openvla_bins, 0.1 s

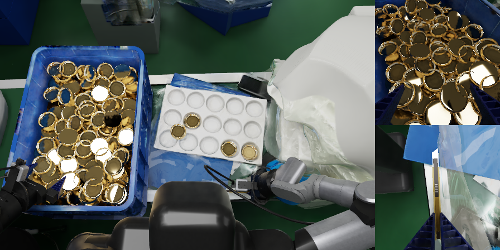R 236 259 1227, -32 33 88, 6 -93 37, 10. L -428 144 979, 33 -47 82, 92 37 -16, 103. Camera 1304, -1 -36 -93

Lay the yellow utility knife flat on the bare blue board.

110 119 130 128 127 128 0 128 128 128 128 128 128 255
